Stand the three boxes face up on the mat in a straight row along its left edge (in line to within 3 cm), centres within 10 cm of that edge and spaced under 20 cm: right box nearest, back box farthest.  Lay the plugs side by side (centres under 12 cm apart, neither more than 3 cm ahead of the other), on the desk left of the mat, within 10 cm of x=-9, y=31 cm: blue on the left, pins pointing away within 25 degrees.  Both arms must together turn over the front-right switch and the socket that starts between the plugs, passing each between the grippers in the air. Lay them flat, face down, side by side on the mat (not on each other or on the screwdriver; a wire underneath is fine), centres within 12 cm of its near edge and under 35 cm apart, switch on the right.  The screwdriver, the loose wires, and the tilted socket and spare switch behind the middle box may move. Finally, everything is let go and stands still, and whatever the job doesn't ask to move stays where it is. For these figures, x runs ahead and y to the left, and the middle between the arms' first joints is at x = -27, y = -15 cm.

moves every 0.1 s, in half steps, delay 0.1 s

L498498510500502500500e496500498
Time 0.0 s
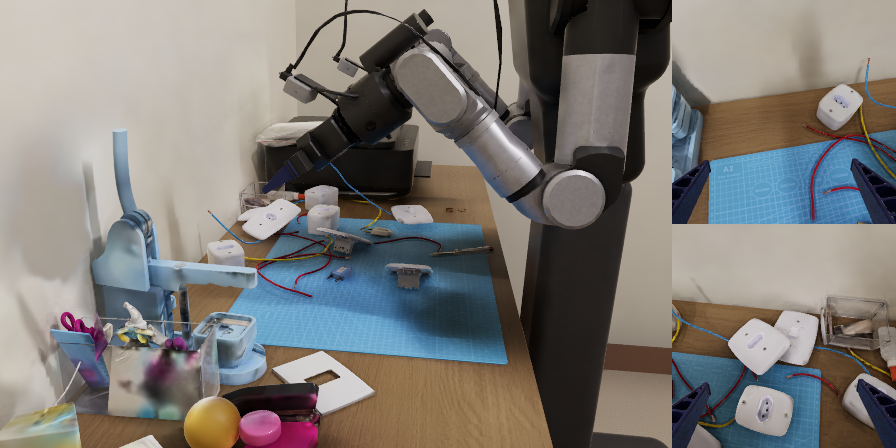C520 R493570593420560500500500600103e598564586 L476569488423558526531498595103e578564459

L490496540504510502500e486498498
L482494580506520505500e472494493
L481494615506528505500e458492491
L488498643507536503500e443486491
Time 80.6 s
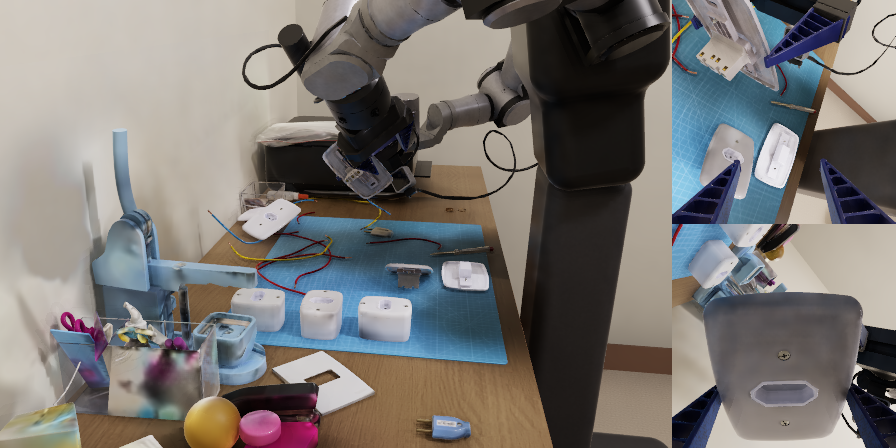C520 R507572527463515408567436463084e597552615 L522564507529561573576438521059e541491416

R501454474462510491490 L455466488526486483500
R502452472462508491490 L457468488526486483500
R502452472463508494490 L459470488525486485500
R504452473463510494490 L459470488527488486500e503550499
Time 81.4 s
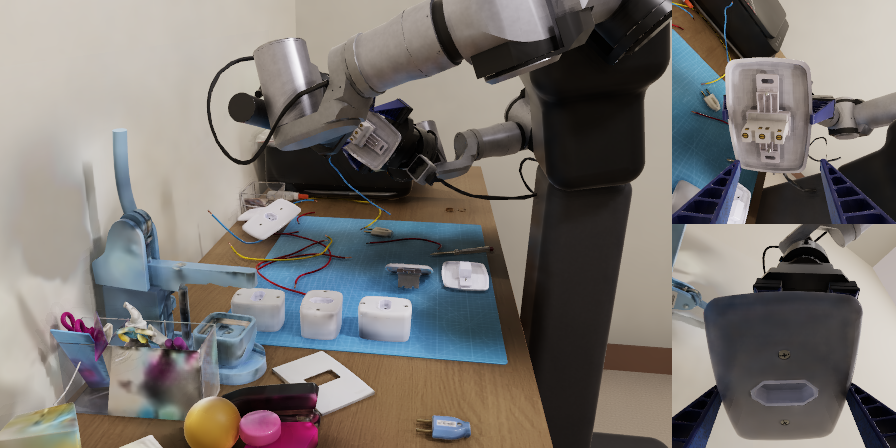C520 R509553516451472418556417495084e608562593 L509548504527522594557418503059e542505416

R501480489487502499490 L484496492508494497500e506526501
R502492496 L491502496e505518498
L491502496
L491504496
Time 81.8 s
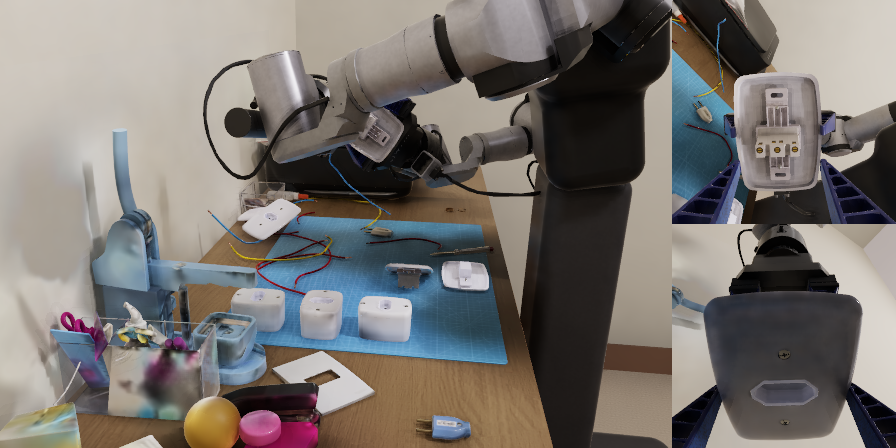C520 R509549513450466421555416501084e609563588 L507547503526517595555417499059e542508416

L493504497
L495502497
L495502497
L496502498
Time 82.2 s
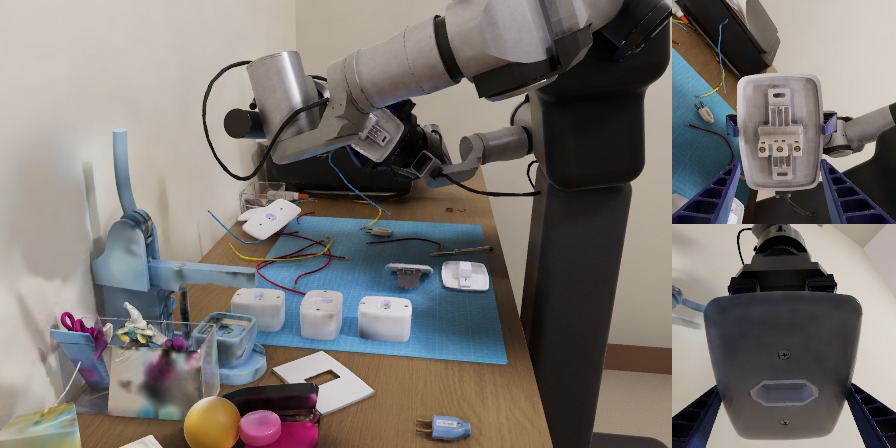C520 R509549513450466421555416501084e609563588 L506547503525517595555417500059e542508416

hold
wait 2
L505502518
L508506530
L519504535
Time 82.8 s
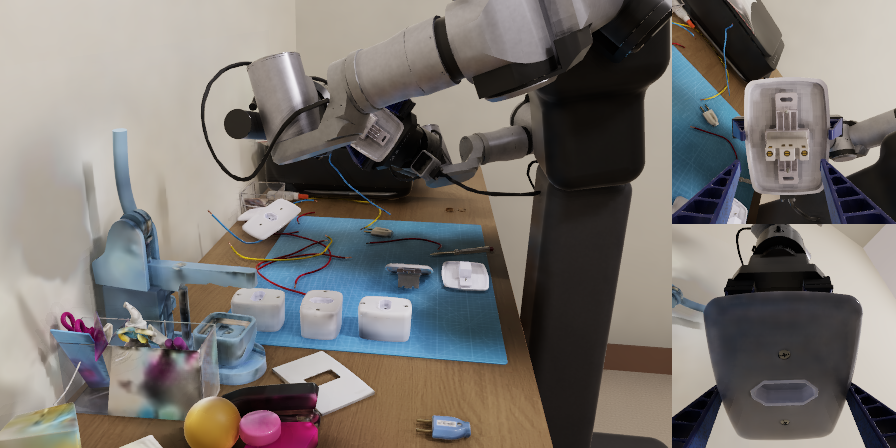C520 R509549514449466421555417501084e609563588 L505548506523517596556417501059e542510416

L517504526e507524499
L515504520e509530500
L511498519
L512498517
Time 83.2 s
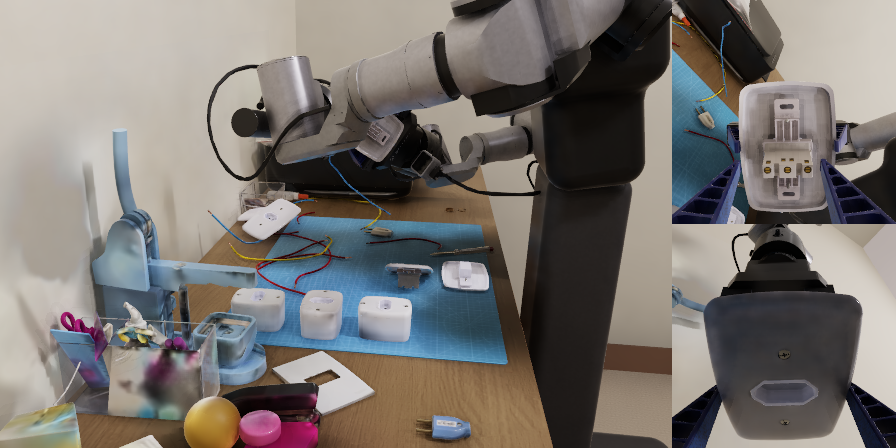C520 R509549514449466421555417501084e609563588 L507549509524517596555417501059e543513417

L513500515
L511500514e505518503
L511502514e505522503
L510498516
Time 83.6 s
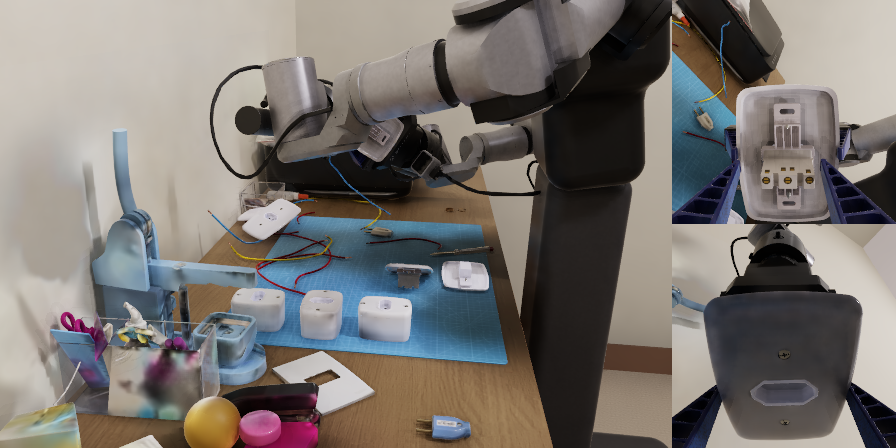C520 R509549514449466421555417501084e609563588 L508549512524517596555417501059e543515417

L510498511
L510498507500502500460
L507498503500502500460
L507498503500502500460
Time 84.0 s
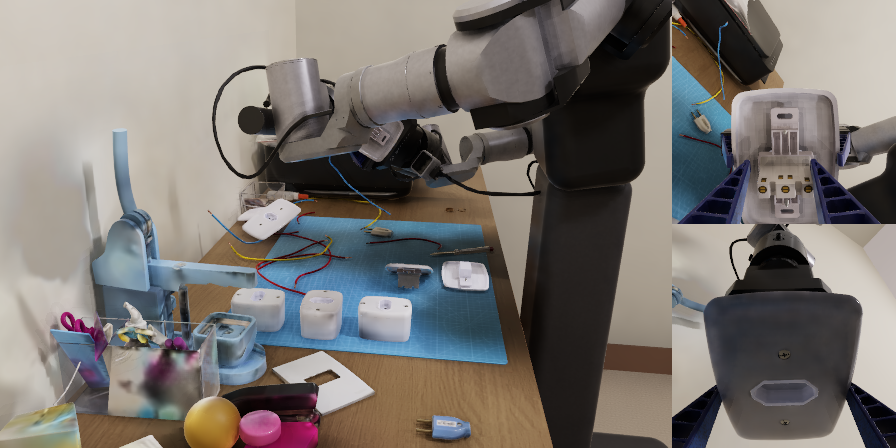C520 R509549514449466421555416500084e609563588 L508549513524517596555417501036e543516417

L505502503498502499464
L505502503498502499465
L506502501500502500465
L506502501
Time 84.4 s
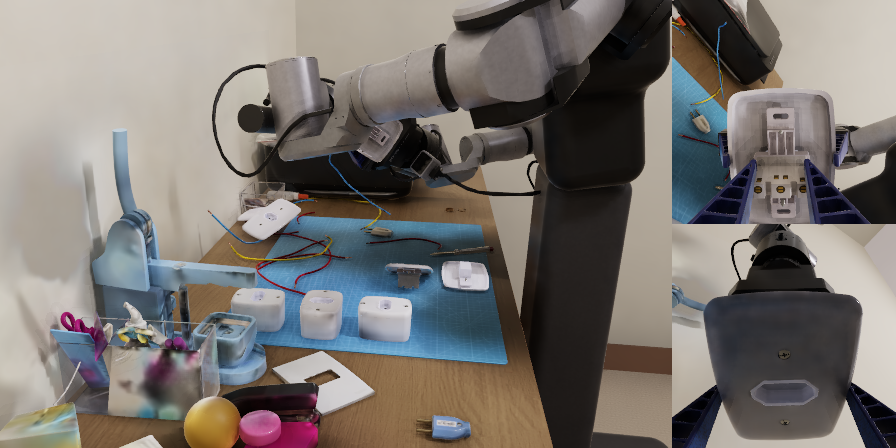C520 R509549514449466421555416501084e609563588 L508549514524517596555417501036e543516417

L504502500
L504502500
L504502502
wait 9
R498500499500500500519
R498500499500500500519
R500500500500500500515
R499506502 L496494498
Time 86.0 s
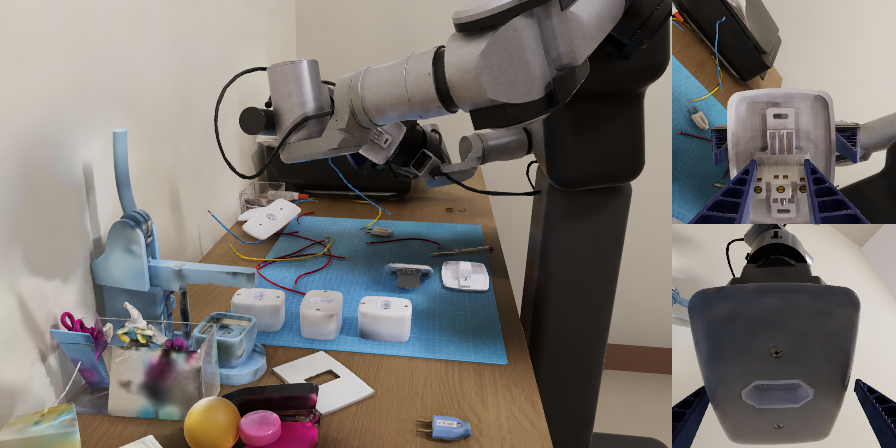C520 R509548513450465421556417501102e609563588 L509550514525517595555416501036e543516418

R499506502 L496494498
R499506502 L496496500
R499504502
R512514521502500501500 L499496475496502503490
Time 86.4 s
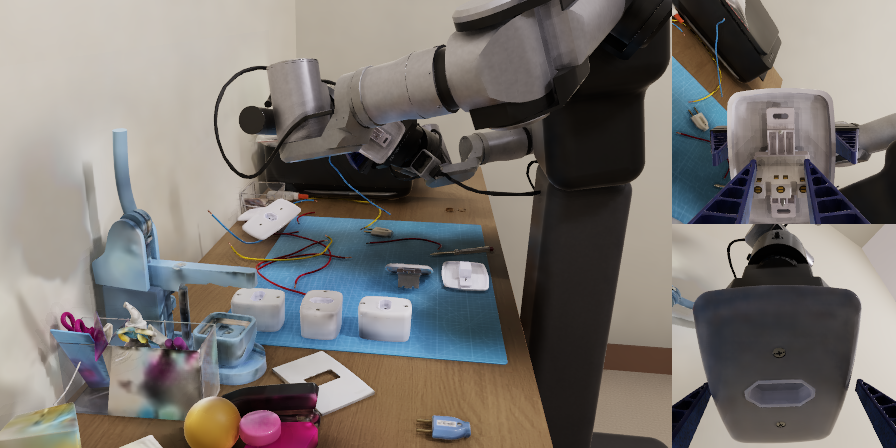C520 R509549514450466421555417501102e609563588 L509549514525517595555416500036e544516417

R526522539505498504500 L500496449494504504490
R526534543512492512500 L515512445483508508490
R523534535517486521500 L536526453475514510490
R509522522513492515500 L533516476483512508490
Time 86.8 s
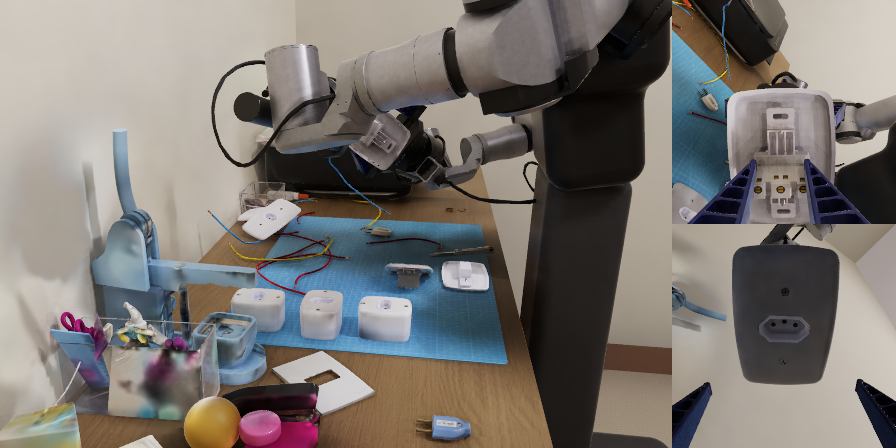C520 R515555521458467415563422499102e609562594 L513551503530529591559420506036e545510414

R507518514512490517460e467492533 L539516483483512508490
R515522511518484524460e452490537 L553528476474518512490
R505518509513490515473 L536518484483514508490e509486491
R504516506513490515492 L538516485483514508490e508488493
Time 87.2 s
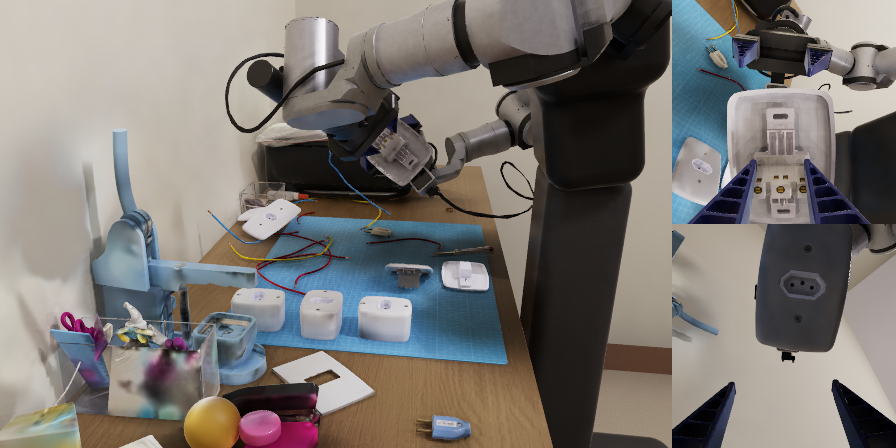C520 R517558523467471410571430497065e602561599 L520555500536542584565424510036e547505412

R509522509519484525500 L553526476475518510490
R503514508512490517500 L535516486485512508490
R502514505513490515500 L535518486485512508490
R508520506518484522500 L550532475474518512490
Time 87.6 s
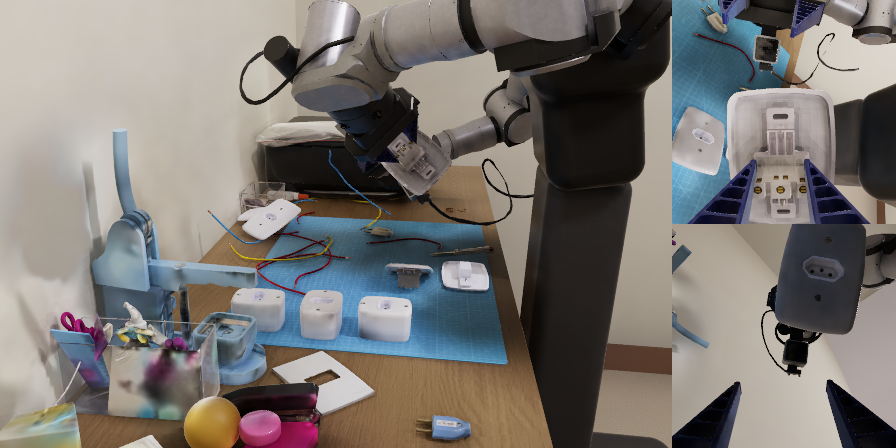C520 R519562524479477405580440497061e596559602 L528559496540554573570430513036e549501410

R502512505513490515500 L536518484485514508490
R505514504512490517500 L534522485486514511490
R510524507519484525500 L543538474476518518490
R501514507513490515500 L534522485487512509490
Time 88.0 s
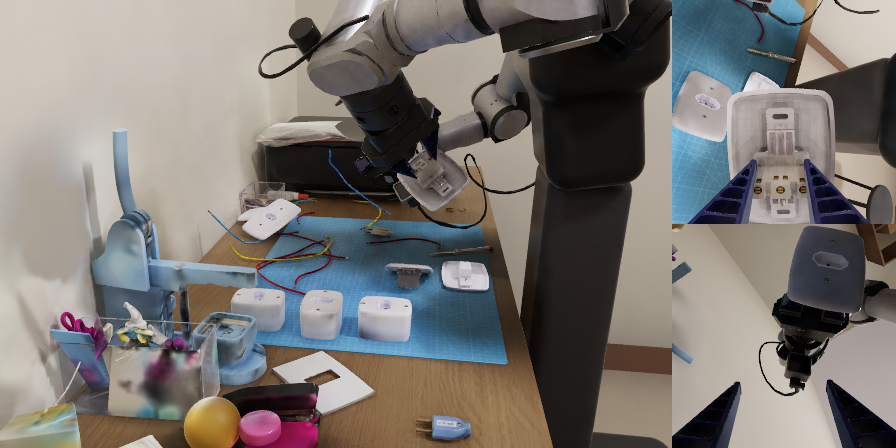C520 R521566526491485402588452499061e589557604 L536565491542568560578439515036e550497409

R504514506513490515500 L529526485488512512490
R510522507518484524500 L534546474480518519490
R501512507512488517500 L529528485488514512490
R502514510513488515500 L525532485490512513490
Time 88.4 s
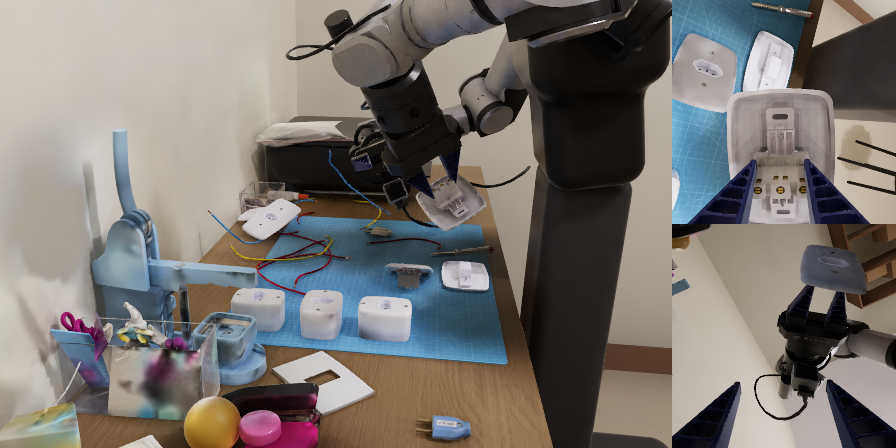C520 R522569527502496400593465503061e581553607 L543573487540579546586450512036e551495408

R507524514518484522500 L525552474483516521490
R502514510513490515500 L525534485490514513490
R502516510512488512500 L520536485493514514490
R506524516517482519500 L515558478489516524490
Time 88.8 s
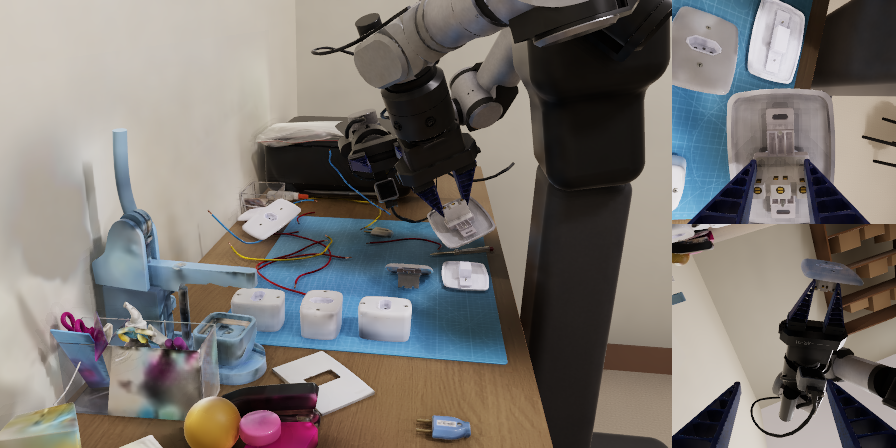C520 R523574530511507401596475509061e575550608 L546582483531588535593464507036e552495408

R499514513513488515500 L521540483491512514490
R499516515513486515500 L519540489495512515490
R503524521517482519500 L509560480493516525490
R499514517513488515500 L519544487496512514490
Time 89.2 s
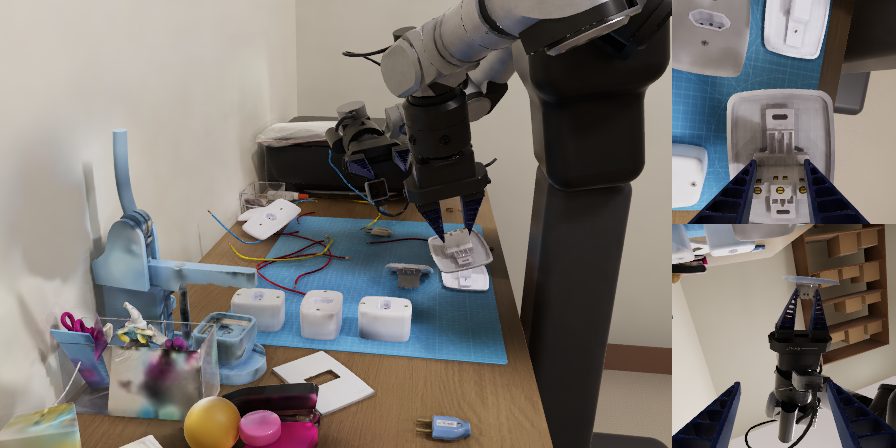C520 R524578533521520404597487518061e569546608 L547593478519595526598481499036e553498407

R501516516513486515500 L517542488496512514490
R502524523517480519500 L509560482492516523490
R496516518513486515500 L519544489496512514490
R498516519512488512500 L518546491498510510490
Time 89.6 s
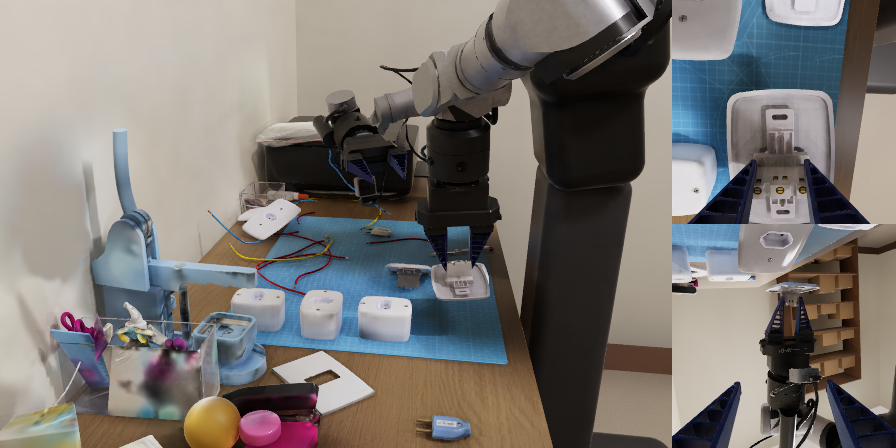C520 R524581537527530409596495527061e564543608 L548601476510597521599492491036e554503407

R501522525515484516500 L508562488495510515490
R497516521514486513500 L515556487494506508490
R497520525517482515500e470466503 L507554486
R497528534521476521500e465460503 L500562491497500501490
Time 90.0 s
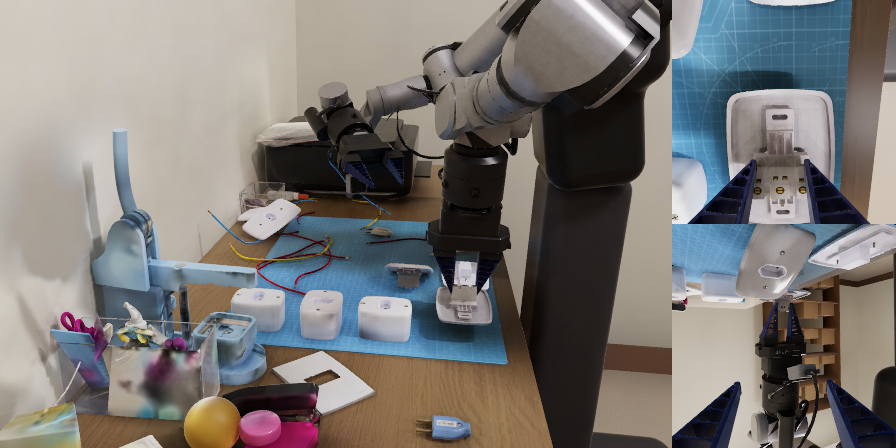C520 R524586542534544417592502539061e559538608 L550613475503598519599500485036e556511407

R493530539523476522500 L500540491
R495528539522476519500 L500514491
R494528541522476519500 L497506492
R494528541521476521500 L497506492
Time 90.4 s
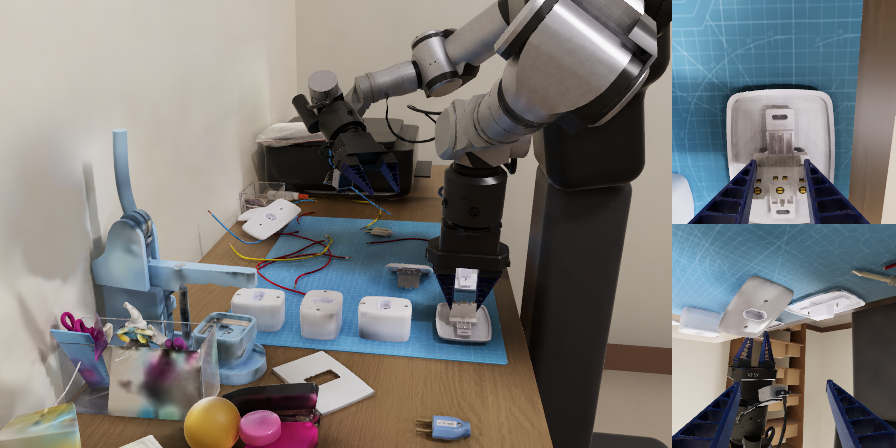C520 R523592549539560430584508553061e554532607 L551617475503598518599500484036e556515408

R493528543522474519500 L497504492
R491528542522474519500 L496504494
R491526542522474519500e487472505 L498504495
R491528547524474520500e489472510
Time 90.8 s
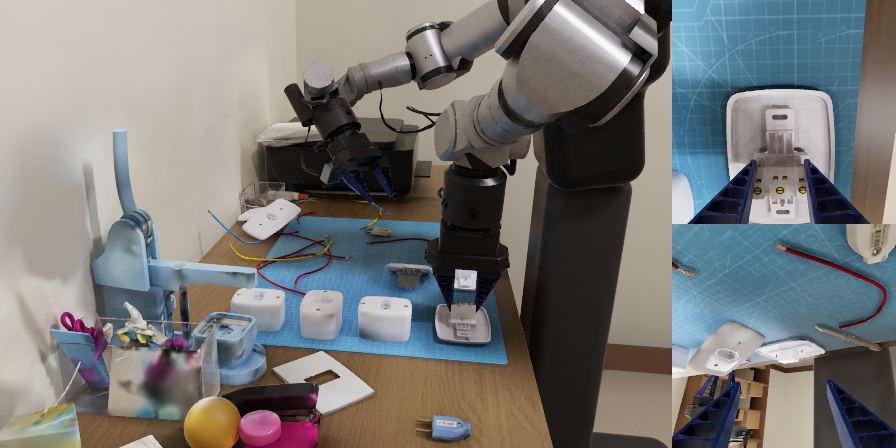C520 R522598558541575448572509569061e550528607 L550618474503598518599500485036e557515408

R490528549524474520500
R491526542520476518500
R493514525513484510500
R494512522509486509500
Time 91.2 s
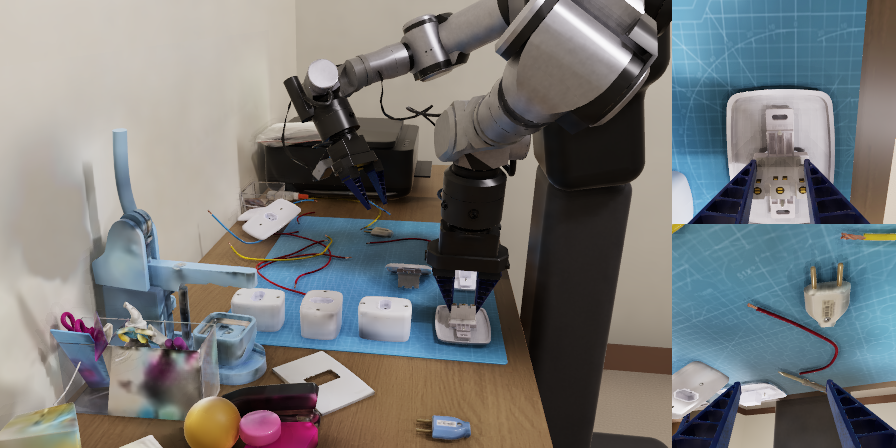C520 R521604568537587467558506581061e549524609 L550618474503598518599500485036e557515408

R493514523511486510500
R493512523511488510500
R494508517507490508500
R495506511505492504500
